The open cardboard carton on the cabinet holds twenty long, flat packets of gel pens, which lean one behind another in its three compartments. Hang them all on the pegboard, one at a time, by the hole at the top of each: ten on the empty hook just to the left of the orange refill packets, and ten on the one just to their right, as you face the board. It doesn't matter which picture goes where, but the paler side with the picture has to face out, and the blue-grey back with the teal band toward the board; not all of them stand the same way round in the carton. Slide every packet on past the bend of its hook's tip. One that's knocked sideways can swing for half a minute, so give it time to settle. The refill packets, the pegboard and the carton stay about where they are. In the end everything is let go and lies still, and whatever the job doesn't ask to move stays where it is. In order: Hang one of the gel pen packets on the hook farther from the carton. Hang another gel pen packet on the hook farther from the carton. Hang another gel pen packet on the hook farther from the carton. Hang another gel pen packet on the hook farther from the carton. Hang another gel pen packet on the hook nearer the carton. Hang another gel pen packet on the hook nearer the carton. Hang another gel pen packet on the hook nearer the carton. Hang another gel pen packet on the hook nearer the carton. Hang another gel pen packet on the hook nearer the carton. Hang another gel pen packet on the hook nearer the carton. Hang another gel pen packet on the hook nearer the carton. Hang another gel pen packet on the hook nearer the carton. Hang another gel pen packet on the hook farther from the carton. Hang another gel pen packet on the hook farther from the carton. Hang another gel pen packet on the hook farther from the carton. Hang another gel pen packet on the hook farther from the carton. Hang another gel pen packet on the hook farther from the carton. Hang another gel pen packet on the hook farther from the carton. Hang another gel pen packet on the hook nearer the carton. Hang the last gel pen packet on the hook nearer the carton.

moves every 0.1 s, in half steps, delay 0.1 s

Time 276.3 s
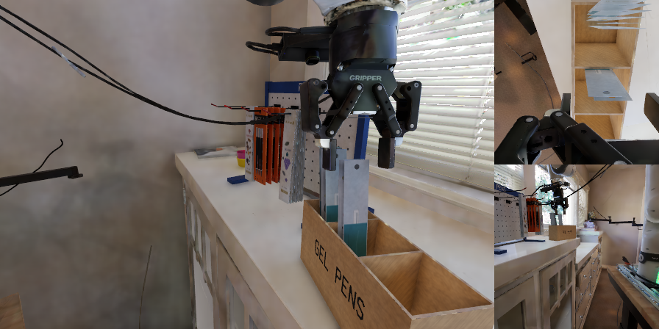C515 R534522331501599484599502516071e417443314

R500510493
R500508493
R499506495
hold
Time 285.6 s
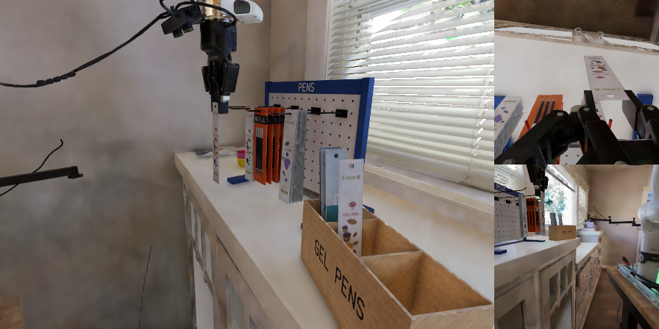C515 R485510403498600500449499586033e400440318

R521496512
R519496511
R517494510
R517494510
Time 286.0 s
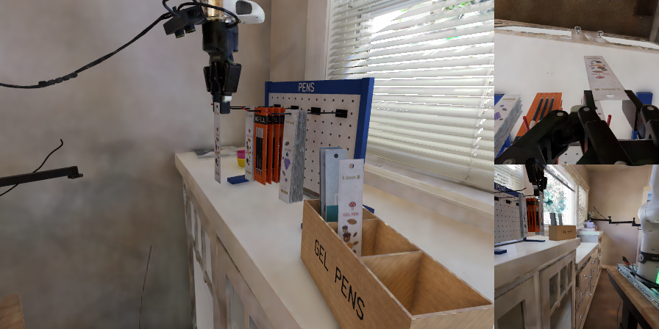C515 R485510403498600501449499586033e401440318

R516496509
R513498505
R511500502
R504500500
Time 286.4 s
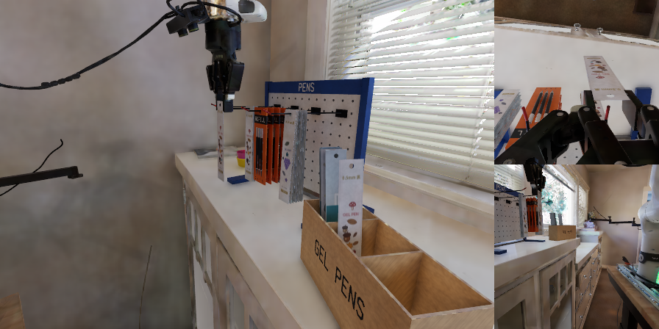C515 R487509405499600501449499586033e402440319

hold
hold
hold
hold
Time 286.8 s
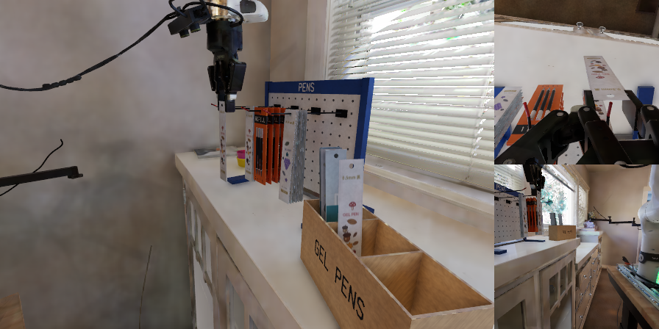C515 R488509405500600500449500586033e403441320

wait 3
R503500502
R509500505
R514500508
R515500511
R513502510
R509502508
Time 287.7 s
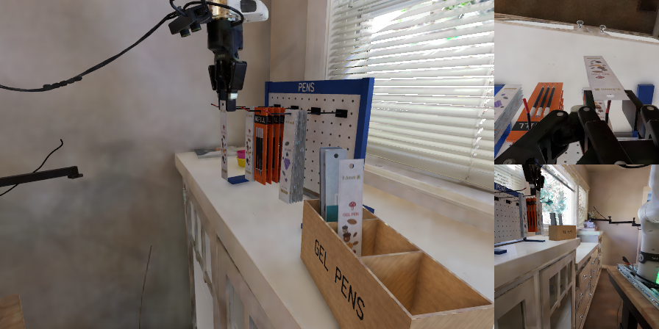C515 R489509405501600500449500586033e404441320

R509502505
R507502504
R505502503
hold
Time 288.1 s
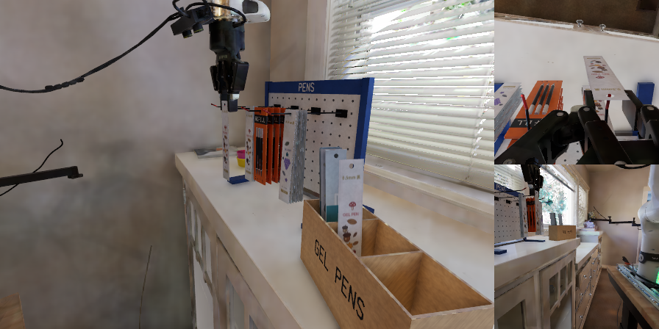C515 R490509406500600500449500586033e404441321

hold
hold
hold
hold
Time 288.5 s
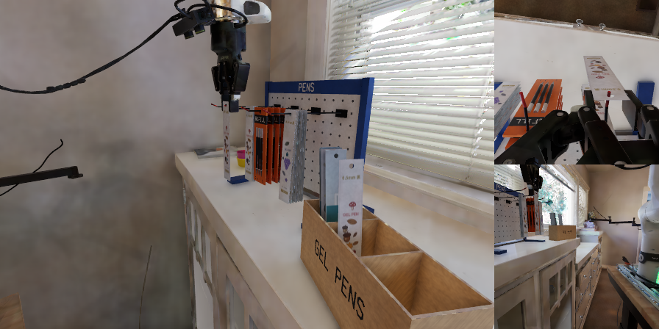C515 R490509406500600500449500586033e405441321

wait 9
R506504501
R511508504
R518512508
R522514513
R528514516
R528512519
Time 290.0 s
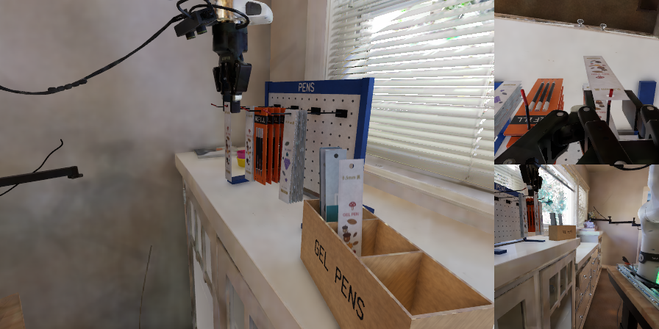C515 R491510407500600499449501586033e406441322

R528510519
R527508518
R527506518
R527506518
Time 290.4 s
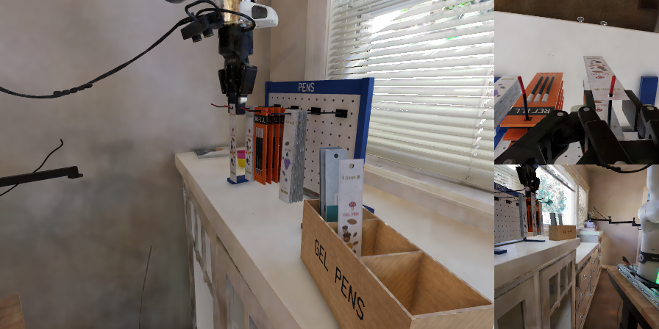C515 R494511408500600499449501586033e409442324

R520506514
R515506511
R509506508
R506506506
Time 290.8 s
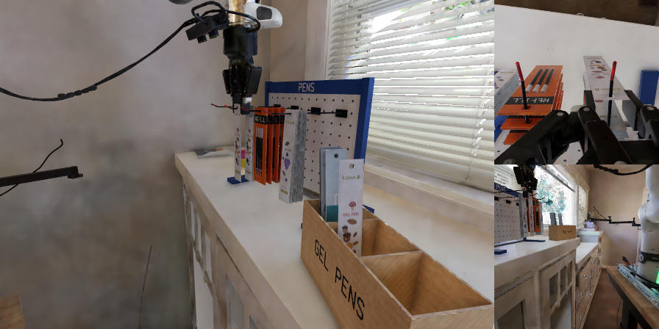C515 R496511410500600500450500586033e411443325

R504506505
R502506504
R502506504
R501504503
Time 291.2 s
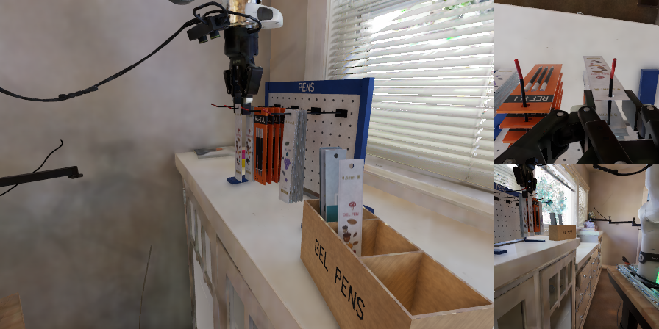C515 R497511410500600500450500586033e411443325

R502502501
hold
hold
hold
R500500500500498500517
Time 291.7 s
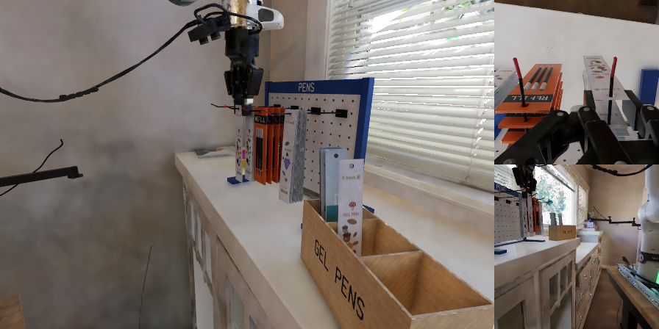C515 R497511410500600500450500586033e411443326

R500500500500498500517
R500500500500498500517
R500500500500498500509
hold
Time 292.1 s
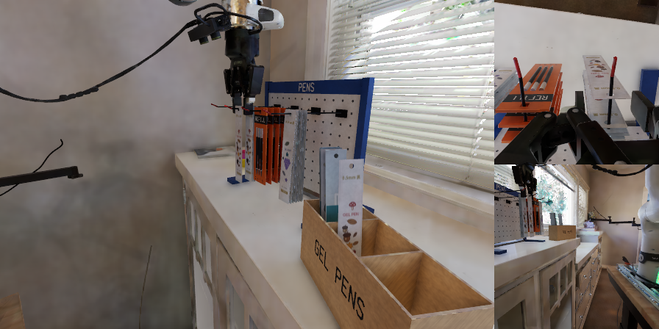C515 R497511410500600500449500586050e411443326

hold
hold
hold
hold
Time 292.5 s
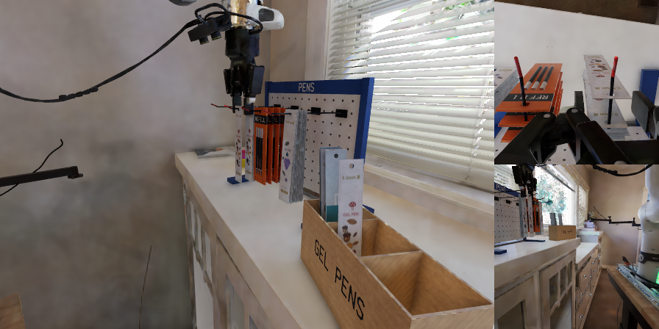C515 R497511410500600500449500586050e411443326

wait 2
R499480502
R499460502
R497434501
R498418499
R507436472497486501521
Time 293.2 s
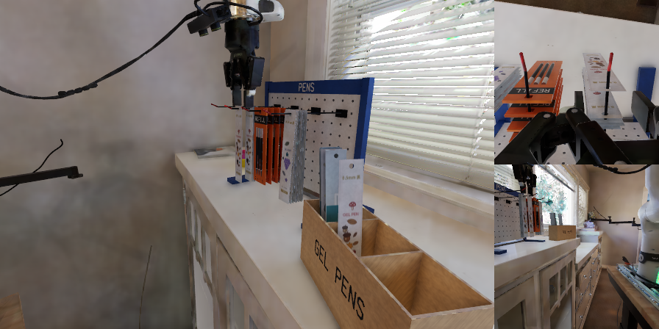C515 R497504410500600500449500586050e412443325

R517462443496472502521
R518486437495472504519
R518498420495468504510
R516498412494464503500
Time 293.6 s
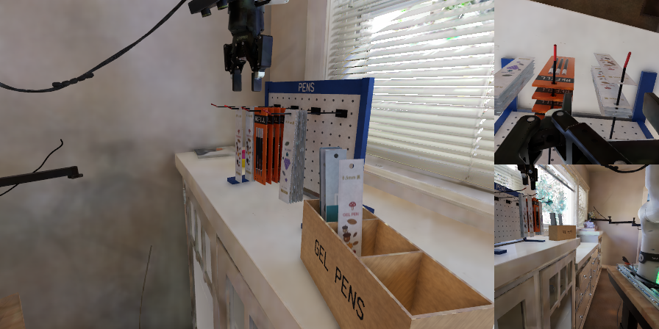C515 R500500403499600498438501578071e412443324

R508498422496468502500
R506498413496466502500
R505500408495462501500
R502500418495466501500
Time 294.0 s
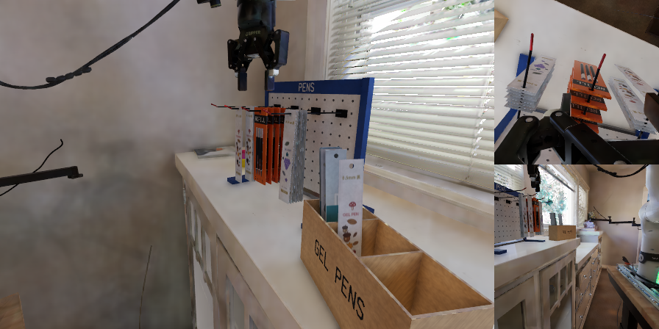C515 R505499392499600496425502566071e411443322

R503502411495464501500
R505502408496462502500
R502504418496468502500
R506506413496466502500
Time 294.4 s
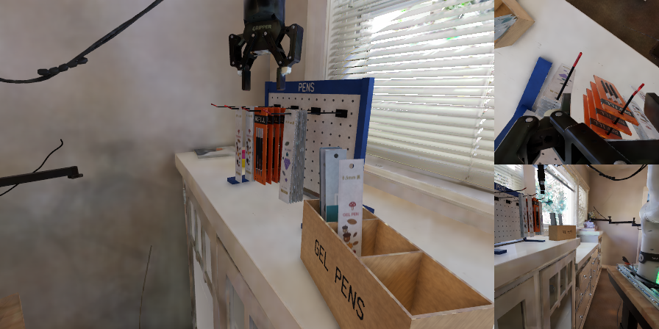C515 R508499381498600493414502551071e410442319

R509508408495464501500
R509510417495466501500
R512512415497466501500
R518516413497464501500
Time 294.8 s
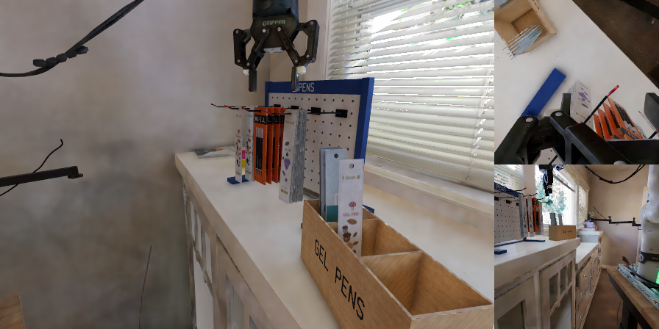C515 R512500369498600490406502535071e409441317

R520516417497466501500
R529520418498466499500
R537524420498466499500
R540526424499466497500
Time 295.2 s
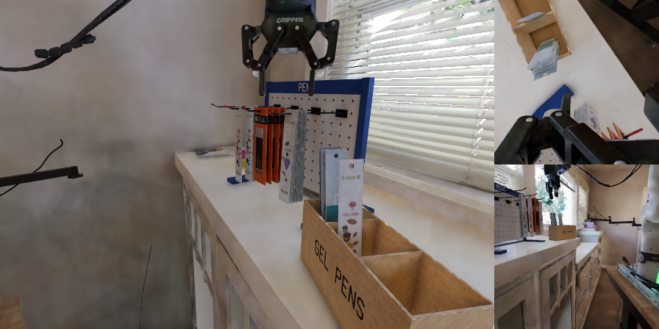C515 R517502357498599488402500518071e409441315

R546532425499468497500
R551536428499468497500
R551536432498470499500
R554540434498470499500
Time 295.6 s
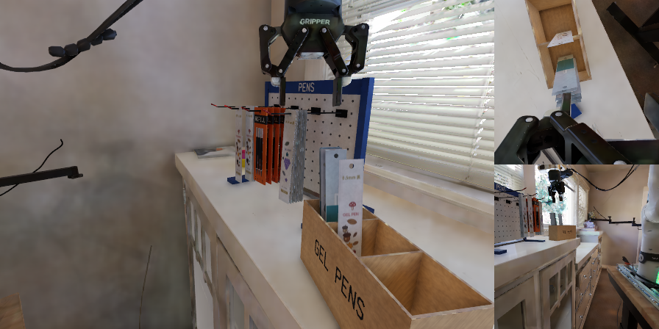C515 R523506345500599486400500502071e411442314

R557542434498470499500
R555540437499472497500
R544546449499480497500
R530550464501486498500
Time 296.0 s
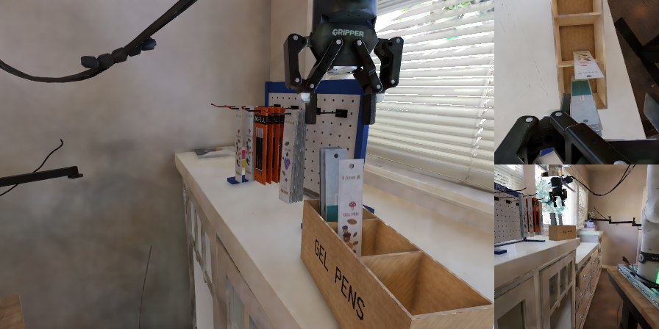C515 R531511335501599484401499489071e414442314

R520550477501490498500
R513542485502492497500
R509536489502496497500
R505532491
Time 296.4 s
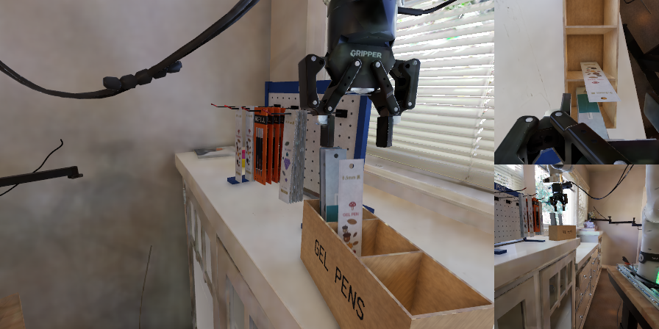C515 R534517332501599484401498485071e417443314

R502528492
R501528494
R501528494
R501528494
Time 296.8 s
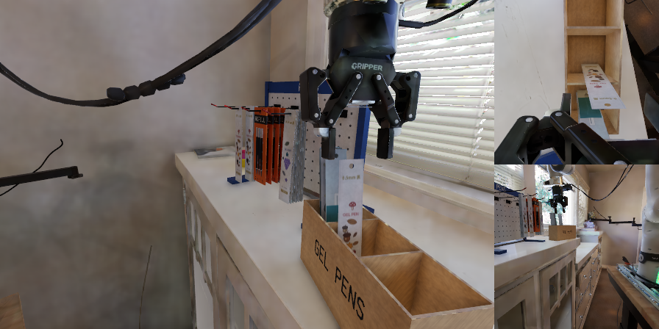C515 R534520332501599484401498484071e417443314

R502528492
R501522494
R501514494
R501510494
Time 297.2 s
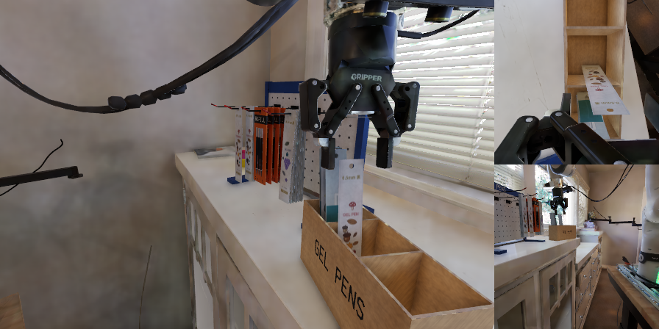C515 R534523332500599484401498484071e417443314

R502506497
R502506497
R500506496
R499506495
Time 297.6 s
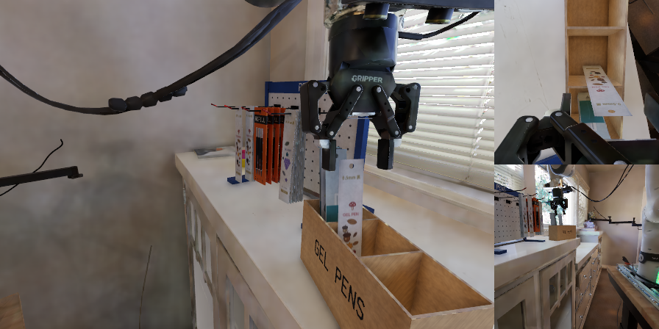C515 R534523331501599484401499484071e417443314

R497504498
R493500500
R494496503
R494494503
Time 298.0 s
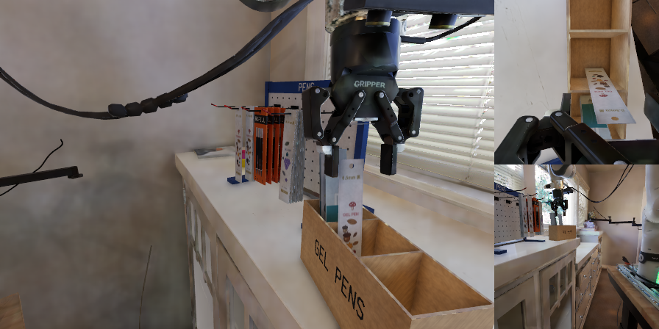C515 R534524331502599485401500484071e417443314

R496496502
hold
hold
hold
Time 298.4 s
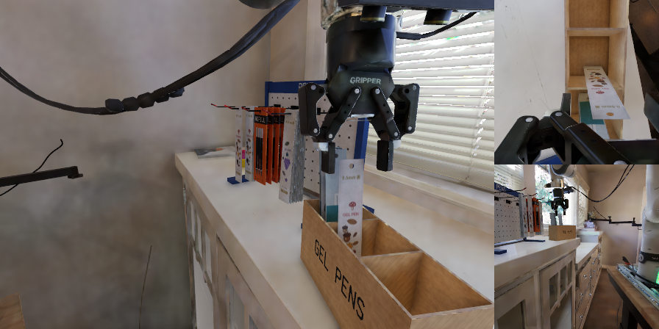C515 R534523331502599485401500484071e416443314

hold
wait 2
R502500501500500500460
R502500501500500500460
R502500501500500500460
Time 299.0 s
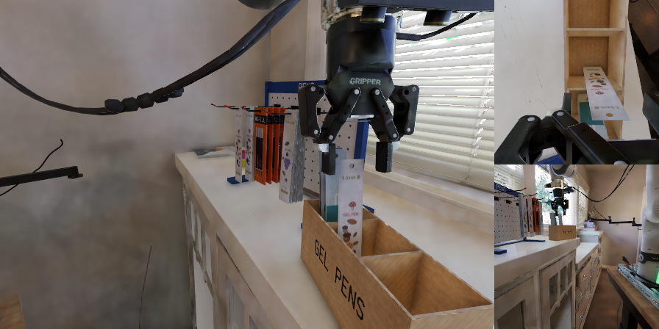C515 R534524331502599485401500484059e416443314

R502500501500500500460
R502500501500500500469
R502500501500500500479
R502500501500500500486
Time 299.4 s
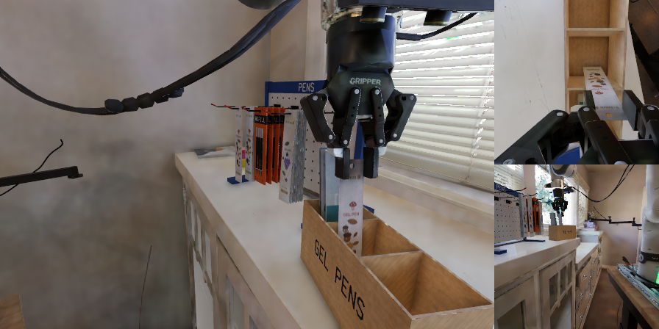C515 R534524331502599485401500484033e416443314

R502500501500500500487
R502500501500500500487
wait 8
R503488499
R502474497
R502426501
R498384503
R494396503
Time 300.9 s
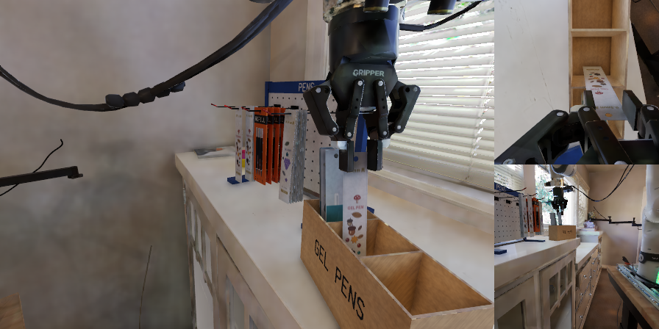C515 R535517331504599485401501485033e416443314

R489426503
R488466500
R487490499499498506490
R485496498499498506490
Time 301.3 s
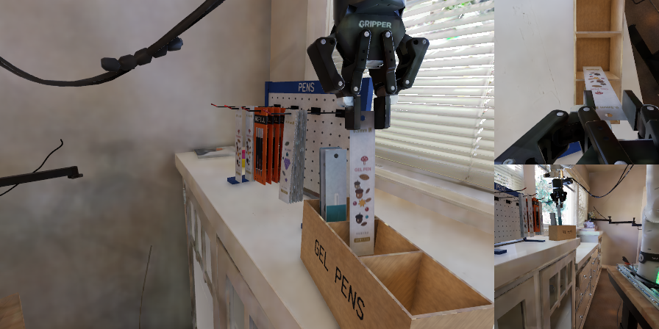C515 R535509332505599485401503485033e415443314

R487496499
R491496499
R495496501
R497496501
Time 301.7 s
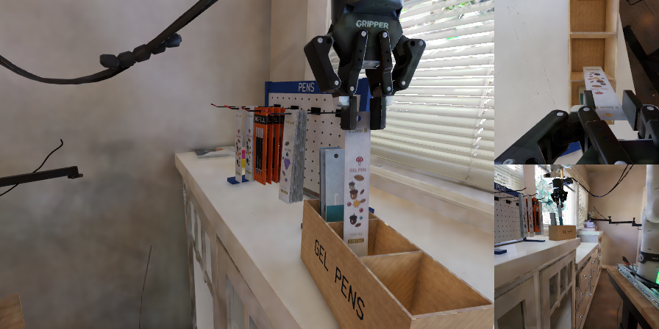C515 R534509331503599485401500484033e415443314

hold
hold
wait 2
R500454504
R498406508
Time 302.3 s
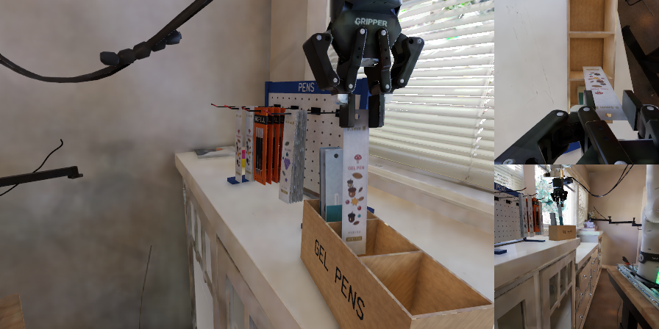C515 R533507331502599484401500484033e415443314

R472400505501512498490
R449414500503524495490
R439446497503528495490
R419472499503536495490
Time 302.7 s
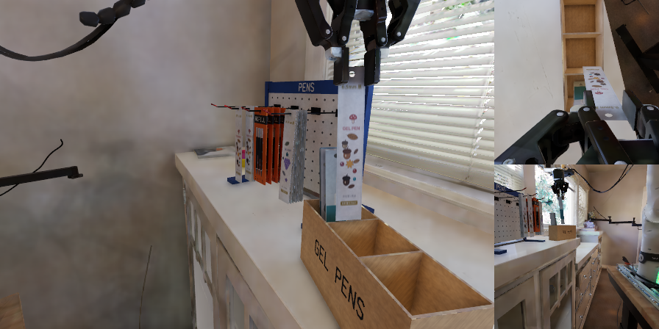C515 R529494332502599485400501490033e412442313

R406488503501540494490
R406500506501538494490
R410512528503536495490
R416520549503536495490
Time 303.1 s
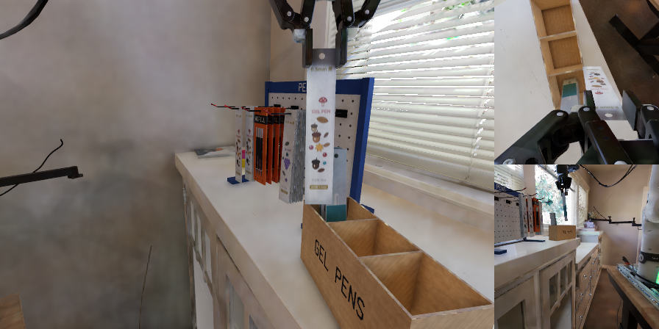C515 R519491333501599486400502507033e405440311

R421528565503538495490
R438526554503530495490
R441526558505530496490
R443526562507532495490
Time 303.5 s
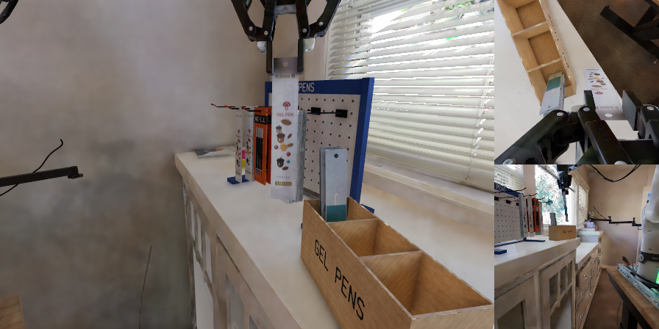C515 R510493342500599485402503522033e399439310

R439528573508536493490
R449524560507528495490
R449526563507528492490
R449528568508532493490
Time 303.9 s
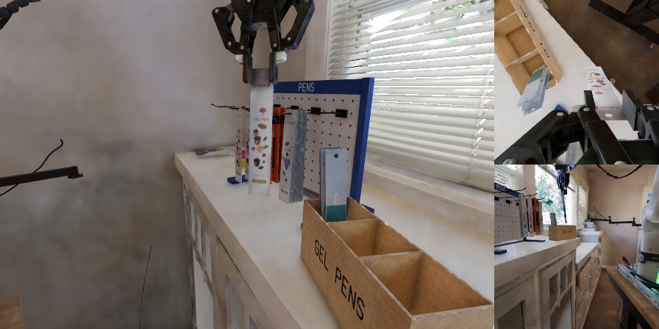C515 R503496351498599487406502535033e397439310

R445530575508536493490
R453526561507530492490
R452526562507530492490
R450526566507532492490
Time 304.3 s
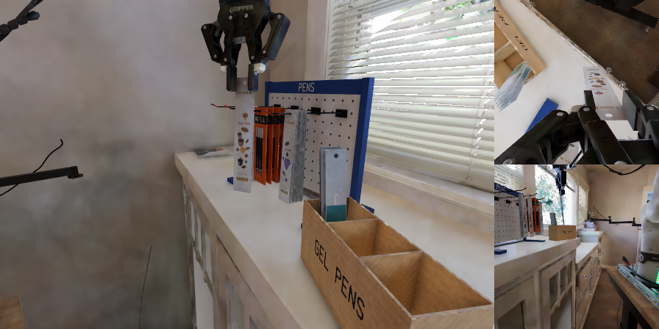C515 R497498361497599490412503547033e395439310

R443528574508536493490
R453526561507530492490
R451526560507530492490
R449528563508532493490
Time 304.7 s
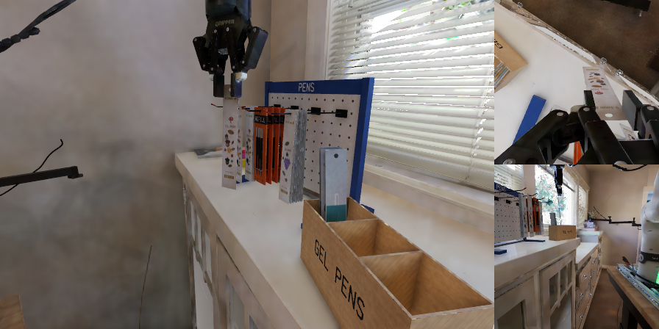C515 R490501371497600492419503558033e393439310

R444530572508536493490
R453526556508530493490
R454526559507532492490
R454528563507534492490
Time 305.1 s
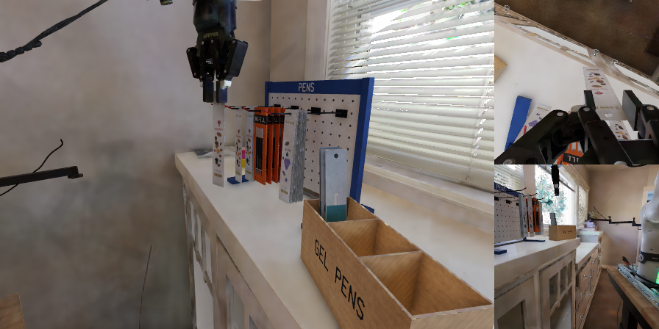C515 R484504381497600494427502569033e391439311

R450530575508538493490
R460526558507528495490
R474524557506528494490
R490522552505526496490
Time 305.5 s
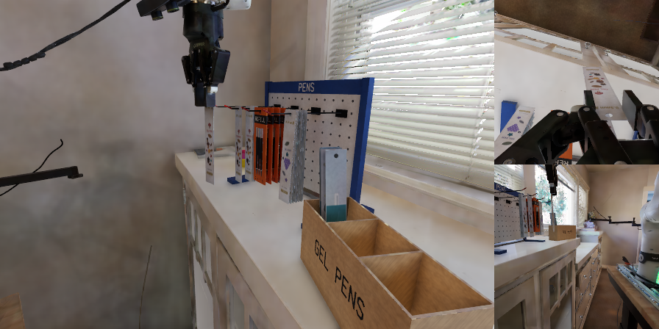C515 R478506391498600497437502578033e391439312

R499522557506526497490
R502522552505522499490
R513518545505516499490
R521512535504512498490
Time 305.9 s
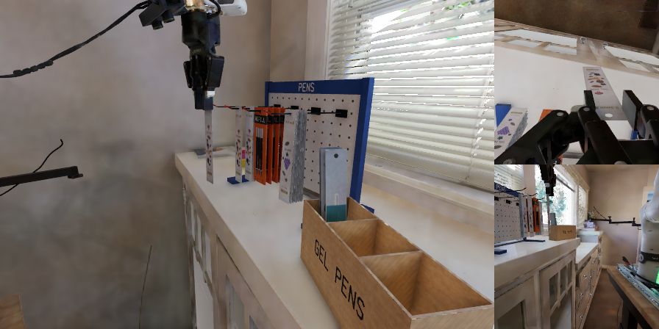C515 R477508396499600498444501583033e392439313

R526508531504510498490
R526506527504508498490
R525504524501508498490
R525504521501508498490
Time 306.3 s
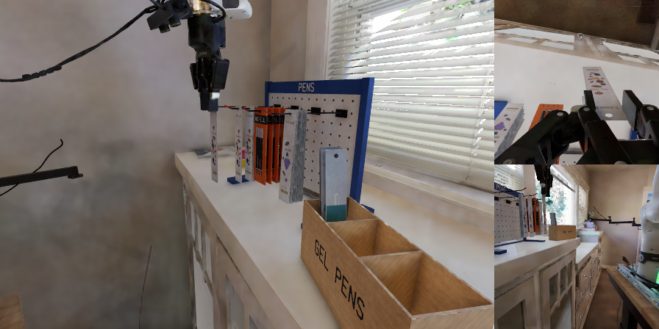C515 R480508399499600499446500584033e395439315

R526504520501508498490
R523506516501508498490
R519506511499506497490
R515506506499506497490
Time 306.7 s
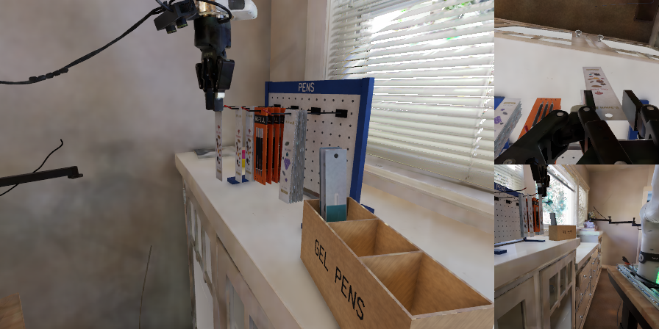C515 R482508402498600500446499584033e398440317

R511504504499506497490
R509504501499506497490
R509504501500506496490
R507504500499506497490
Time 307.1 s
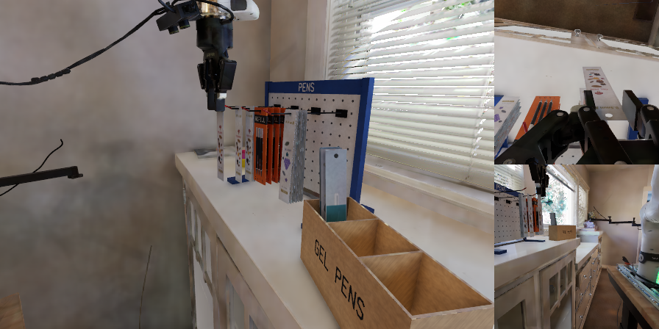C515 R483508402498600500447499585033e398440317

R507504500499504497490
R507504500
R506504501
R504502500
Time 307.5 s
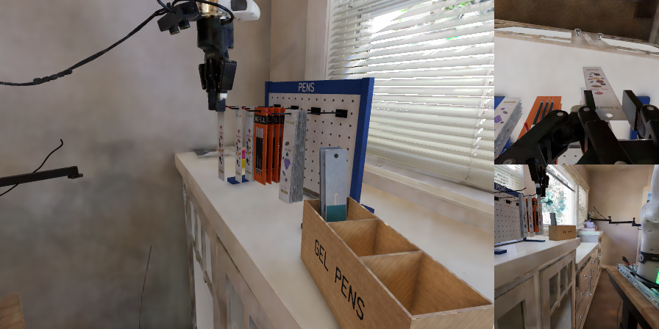C515 R483509402499600500448499586033e399440317

hold
hold
hold
hold
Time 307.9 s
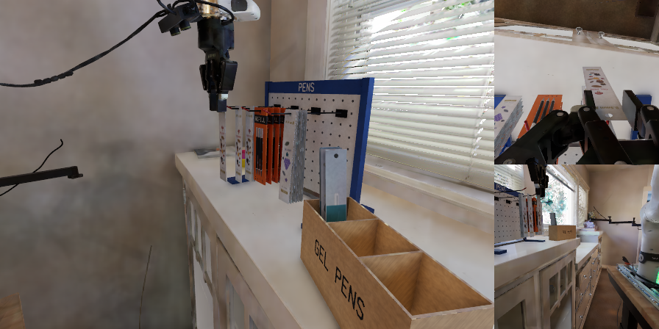C515 R484509402500600500448500586033e399440318

R503500502
R509500505
R514500508
R516500509
R511500509
R508498507
R504498505
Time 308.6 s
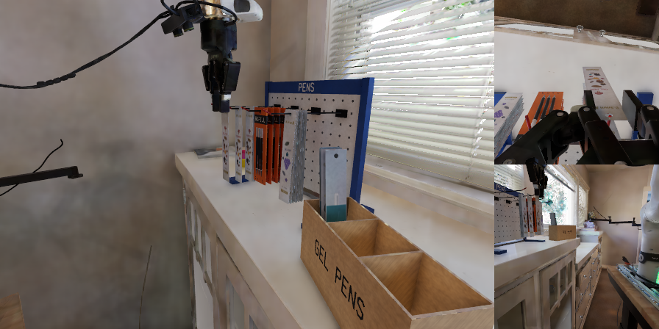C515 R485509403500600500448500586033e400440318

R502496504
R502496504
R502498504
R502498501
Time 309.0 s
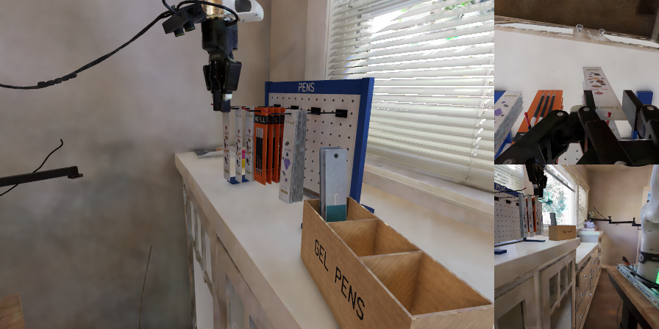C515 R486509403500600500448500586033e400440318

hold
hold
R503502502
R510506506
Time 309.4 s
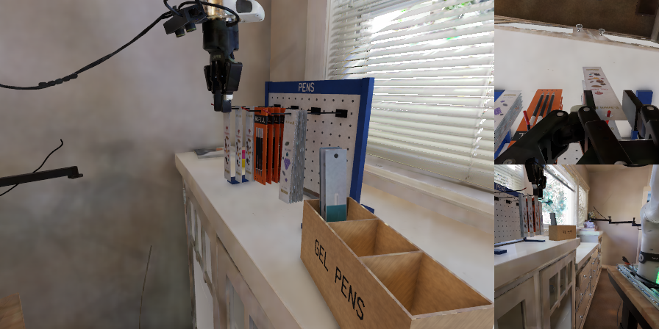C515 R486509404500600500448500586033e401440319

R516510509
R519512511
R530512520
R537508524
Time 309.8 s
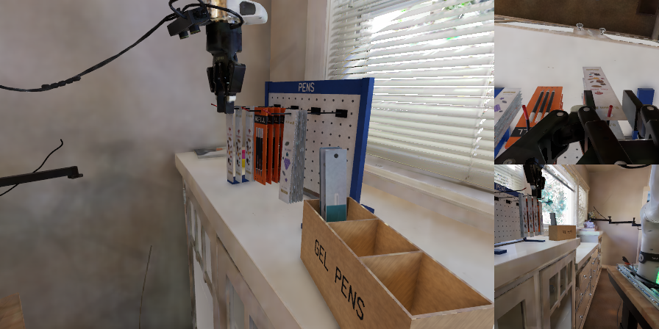C515 R488510405499600500448500585033e404441320

R541506526
R532504521
R527504518
R521502515
